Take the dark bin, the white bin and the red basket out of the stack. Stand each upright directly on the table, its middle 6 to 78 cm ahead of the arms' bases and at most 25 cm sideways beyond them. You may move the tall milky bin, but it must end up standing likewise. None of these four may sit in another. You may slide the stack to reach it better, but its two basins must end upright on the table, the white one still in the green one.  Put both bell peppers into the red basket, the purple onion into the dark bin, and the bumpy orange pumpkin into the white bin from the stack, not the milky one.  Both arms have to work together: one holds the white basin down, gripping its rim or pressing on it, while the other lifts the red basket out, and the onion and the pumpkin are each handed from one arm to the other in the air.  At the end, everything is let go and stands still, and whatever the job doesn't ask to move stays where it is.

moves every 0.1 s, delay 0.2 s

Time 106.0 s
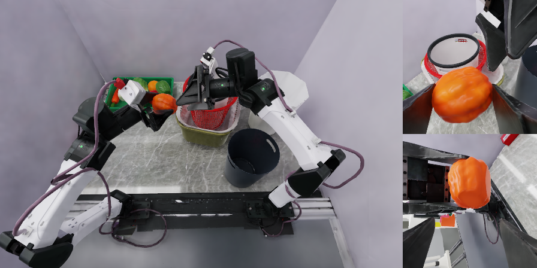C559 R486611345405528514531583546088 L472610346576496565565509425075

L500498499
L500498499
L500498499
L500498499
L500498499
L500498499
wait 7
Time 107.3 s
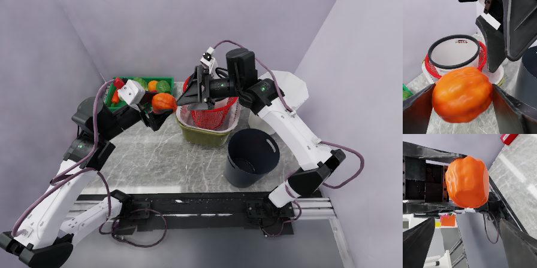C559 R486611345405528514531583546088 L472610346576495565565510425075

R493501501
R487503502
R474505503
R467506504
R466504505
R471501506501502502500
R477498506502502503500
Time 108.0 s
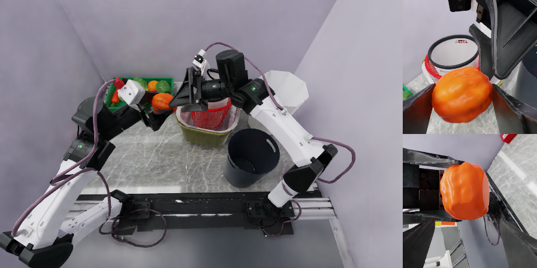C559 R479614345405530512533583544088 L472610346576495565565510425075

R481495505503502504500
R483494505503502504500
R485494504503501503500
R487494503503501503500
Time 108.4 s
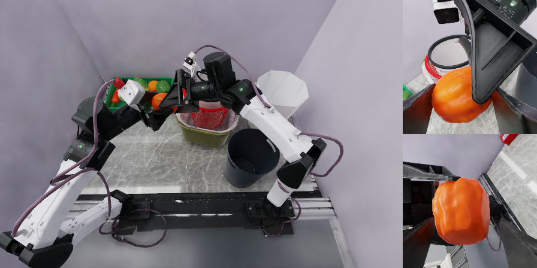C559 R473616346406531513533584543088 L472610346576495565565510425075

R488494503503501503500
R488496502502500503500
R487496502502500503500
R489496502502500503500
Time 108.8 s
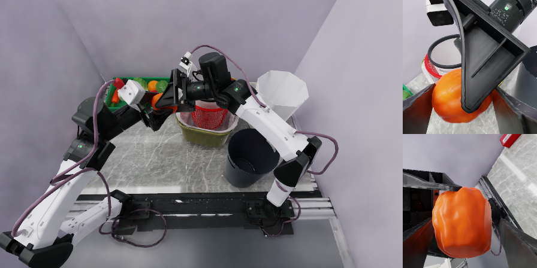C559 R469617347406531514534583544088 L472610346576496565565510425075

R492495501502500503500
R495493501503500503500
R496492500503500503500
R496492500503500503500
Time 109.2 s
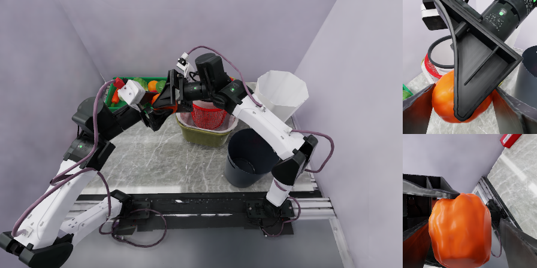C559 R468618348406531513534584543088 L472610346576496565565509425075

R496493500503500503500
R497494500502500502500
R498495500
R499497500
